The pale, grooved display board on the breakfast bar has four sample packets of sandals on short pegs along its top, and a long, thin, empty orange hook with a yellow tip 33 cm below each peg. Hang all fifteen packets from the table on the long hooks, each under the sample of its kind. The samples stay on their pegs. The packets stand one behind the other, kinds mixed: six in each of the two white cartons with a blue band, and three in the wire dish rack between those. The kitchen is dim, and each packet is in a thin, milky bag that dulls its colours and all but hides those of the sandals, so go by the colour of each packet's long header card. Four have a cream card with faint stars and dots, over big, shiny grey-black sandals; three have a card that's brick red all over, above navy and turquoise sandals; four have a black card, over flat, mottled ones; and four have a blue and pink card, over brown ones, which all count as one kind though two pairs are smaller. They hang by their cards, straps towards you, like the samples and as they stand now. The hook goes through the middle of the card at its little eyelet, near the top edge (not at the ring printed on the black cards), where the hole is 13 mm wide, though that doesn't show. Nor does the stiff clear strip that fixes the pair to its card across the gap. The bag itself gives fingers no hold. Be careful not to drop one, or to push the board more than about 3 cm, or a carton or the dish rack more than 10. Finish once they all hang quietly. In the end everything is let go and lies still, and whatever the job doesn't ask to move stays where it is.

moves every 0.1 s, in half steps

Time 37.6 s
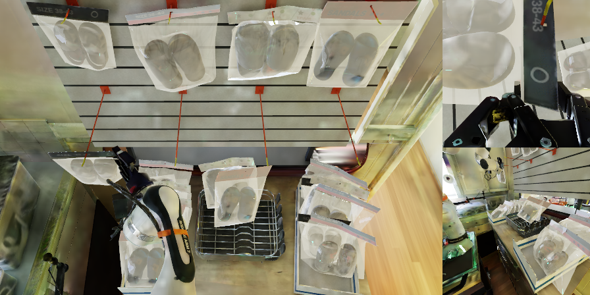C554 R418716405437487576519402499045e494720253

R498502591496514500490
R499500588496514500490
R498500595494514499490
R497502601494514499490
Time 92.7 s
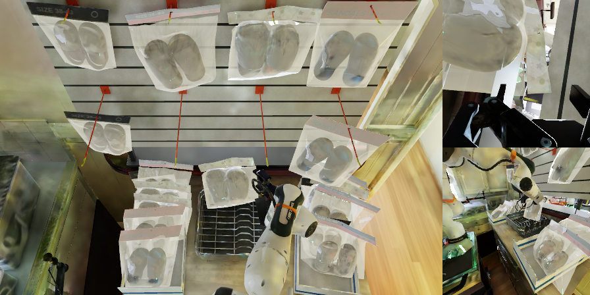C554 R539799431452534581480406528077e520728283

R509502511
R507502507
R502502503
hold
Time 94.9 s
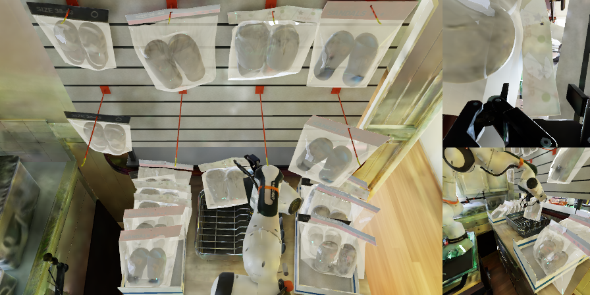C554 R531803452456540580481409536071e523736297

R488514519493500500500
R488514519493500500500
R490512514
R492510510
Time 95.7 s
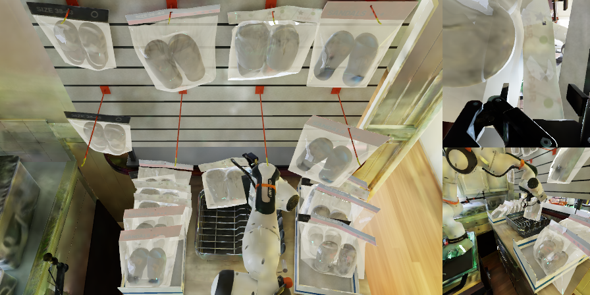C554 R530804455456542579480409537071e523738300

R498504501
hold
hold
hold
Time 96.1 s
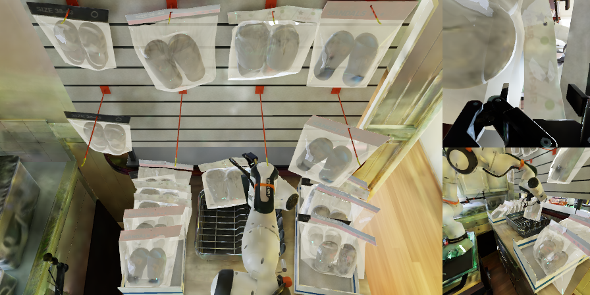C554 R529805455456543579481410539071e523738300

hold
hold
hold
hold
R497500499501498502460
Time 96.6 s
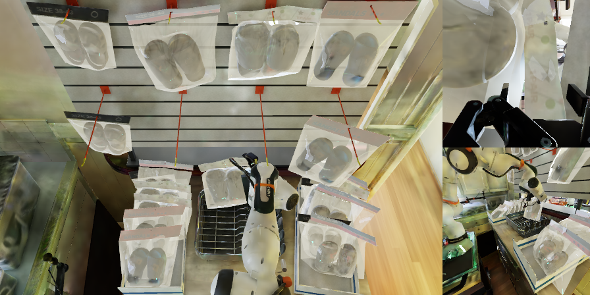C554 R530805455456543579481410539069e523738300

R499500498501498502460
R499500498501500502460
R499500498501500502460
R498504497500498500460
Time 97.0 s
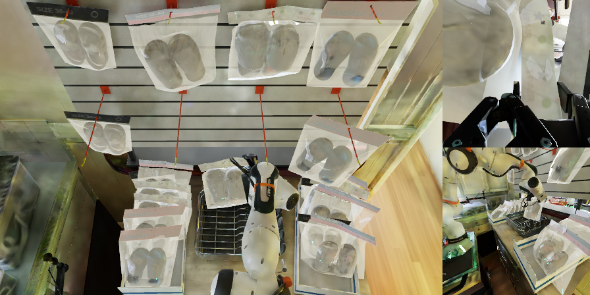C554 R530804455457543579481410538047e523738300

R497506495500498500460
R497506495500498500460
R497506495500498500460
R497506495
R498506497
R498506497
R498504497
R498504497
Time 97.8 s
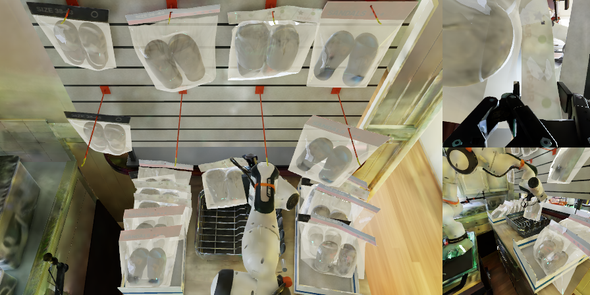C554 R530804455456543579481410538047e523738300

R498504497
R498504497
R498504497
R498504497
R498504497
R499504498
R499504498
R499504498
R499504498
R499504498
R499504498
R499504498
R499488491
R499472487
R498454463505498504490
R498438440511496507490
R498434414520494513490
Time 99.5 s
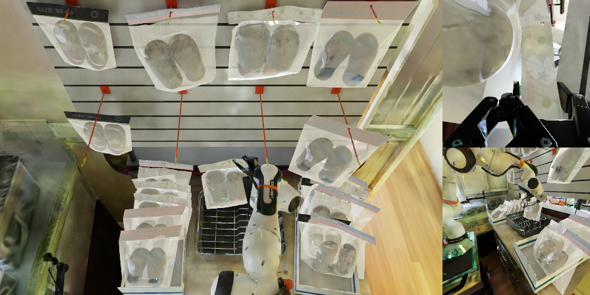C554 R529803452453539579482408534047e523736297

R499436397525492517490
R500442398525492517490
R504444396526494515490
R499438400528494515490
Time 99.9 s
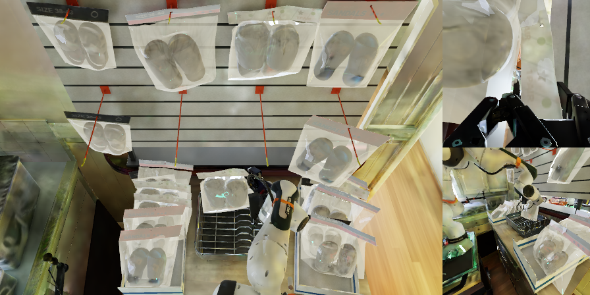C554 R529801437446524580489403522047e523731289

R495436409528494515490
R497430408527494514490
R499428408524496511490
R500426410521496511490
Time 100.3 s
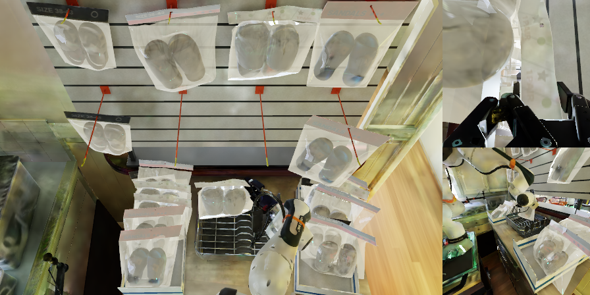C554 R529798423440510580496401510047e521727281

R500422410517498508490
R499420408516498507490
R498420407513498506490
R499428434509500504490
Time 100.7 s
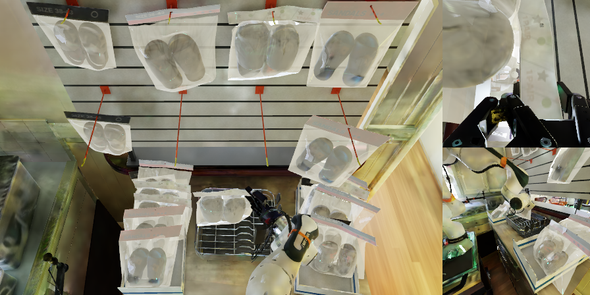C554 R529793410438503578499400503047e517724274

R501428433507502503490
R499426430
R499420418
R501428433
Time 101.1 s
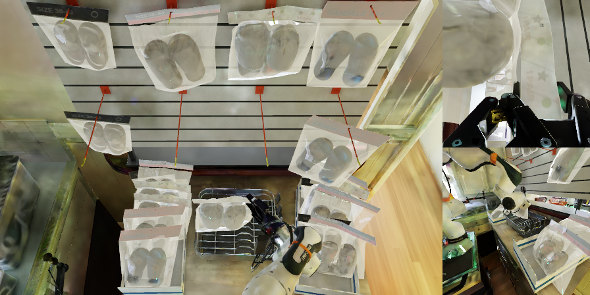C554 R529789400439500579500400500047e510721267

R499416418500500500490
R498402402
R496380399
R498360402
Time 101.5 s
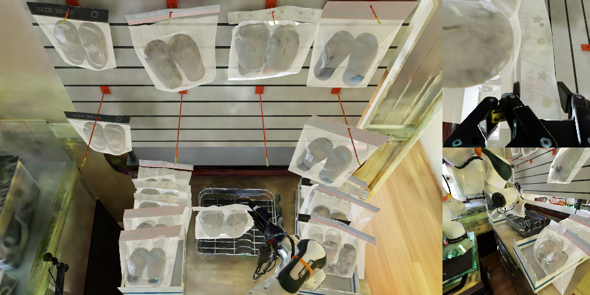C554 R529780387439499579500400498047e501720258

R496340425
R494326445
R492364465
R507366477494502501490
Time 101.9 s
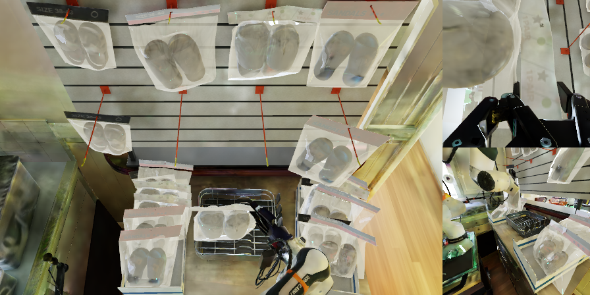C554 R529761379439499579499400498047e489721248

R524364482494504501490
R559356485495512503490
R583350486495516503490
R608356484493524504490
